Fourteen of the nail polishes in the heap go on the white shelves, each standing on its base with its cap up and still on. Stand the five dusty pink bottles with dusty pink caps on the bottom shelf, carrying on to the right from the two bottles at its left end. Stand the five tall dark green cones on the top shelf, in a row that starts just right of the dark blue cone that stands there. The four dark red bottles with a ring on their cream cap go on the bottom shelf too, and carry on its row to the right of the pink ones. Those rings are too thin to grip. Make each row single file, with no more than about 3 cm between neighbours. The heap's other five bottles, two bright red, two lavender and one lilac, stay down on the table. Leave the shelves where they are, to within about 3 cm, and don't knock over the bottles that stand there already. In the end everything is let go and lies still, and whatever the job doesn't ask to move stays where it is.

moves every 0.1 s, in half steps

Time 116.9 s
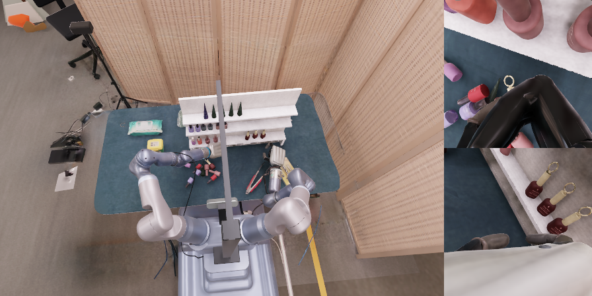C563 R562800394437550559538453580022e588743328 L485812392470595504588526540023e426711340

L504498498
hold
hold
hold
L489502491487498493500
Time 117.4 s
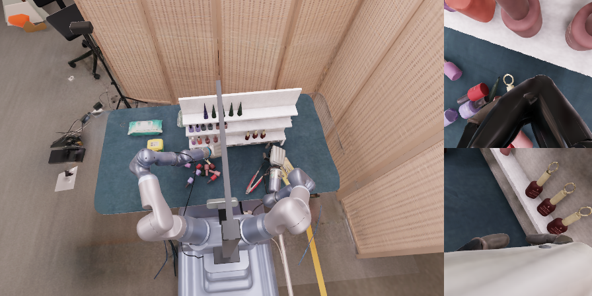C563 R562800394437550559538453580022e588743328 L486812391471596502588526539023e426711340

L478502482471494487500
L471516487471492487500
L477528492475492490500
L489540489483496492500
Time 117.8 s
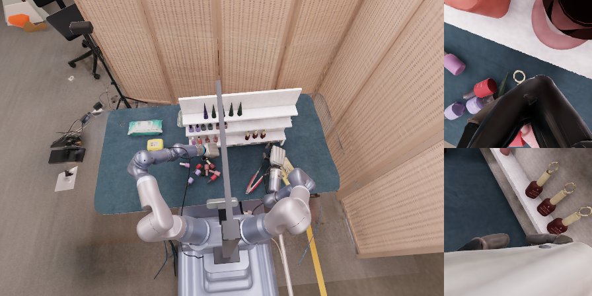C563 R562800394437550559538453580022e588743328 L481816389479596484588526539023e424713339

L501536494490498497500
L505524494
L504518498
L502520498
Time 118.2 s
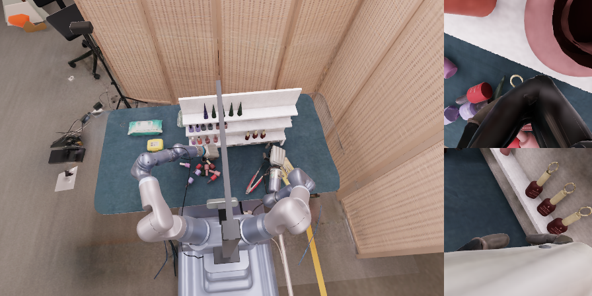C563 R562800394437550559538453580022e588743328 L480821389480596481588526539023e425717339

L502518496
L502516496
L502516498
L502514498
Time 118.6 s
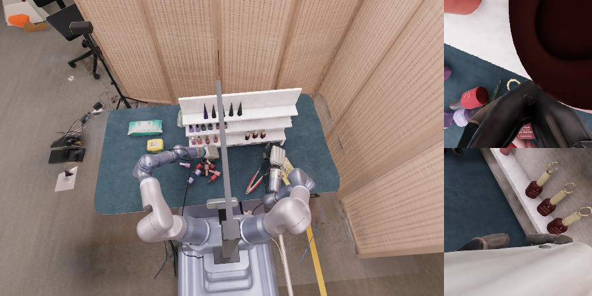C563 R562800394437550559538453580022e588743328 L480824389480596481588527539023e426720338

L505508492
L505504490
L503502492500502498473
L500500498500500498473
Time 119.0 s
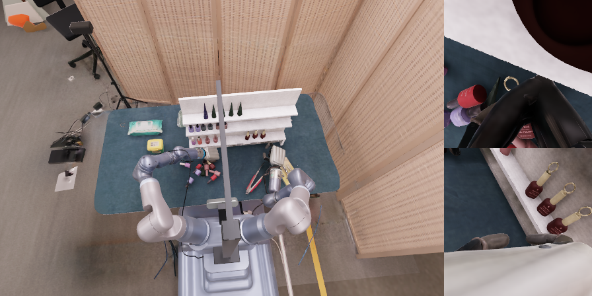C563 R562800394437550559538453580022e588743328 L481825388480596481588526539012e425721338

L500500500500500500491
L502500500500500500491
L502500500500500500491
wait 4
L502474500
L502448500500498500491
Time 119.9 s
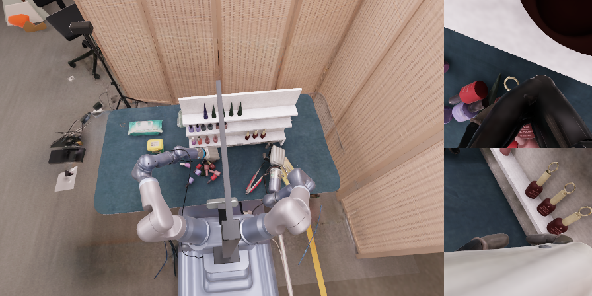C563 R562800394437550559538453580022e588743328 L482822387481596480588526539012e427718338

L536436503502480502491
L572442505504464502491
L611460499506460503491
L623480498504456504491
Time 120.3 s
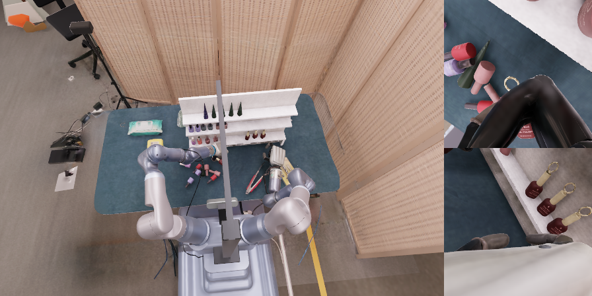C563 R562800394437550559538453580022e588743328 L497812388487596475574526562012e441705342

L627500492503458506491
L627510492503460506491
L601524494504466504491e676514447
L581532494504472502491e637536439
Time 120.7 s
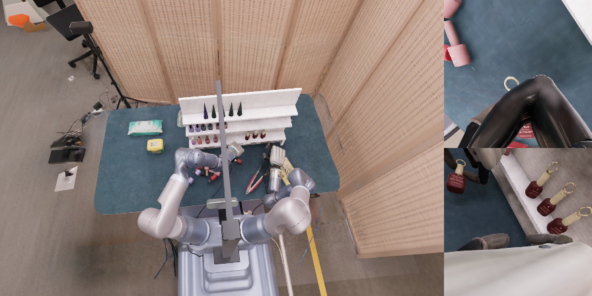C563 R562800394437550559538453580022e588743328 L519815387492596474553526581012e475704338

L541542496502486504491
L521544494500492500491
L502538498
L498532498
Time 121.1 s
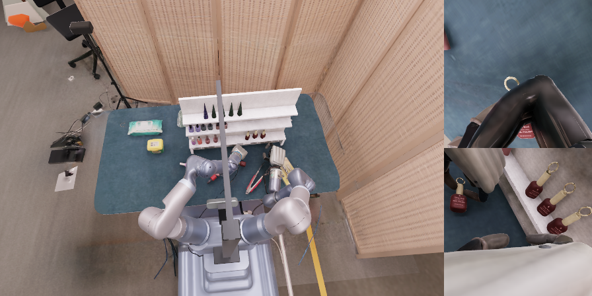C563 R562800394437550559538453580022e588743328 L523822386493596474548526584012e484712333

L498518500500500500519
L498508498500500502519
L498500500500500500512
hold
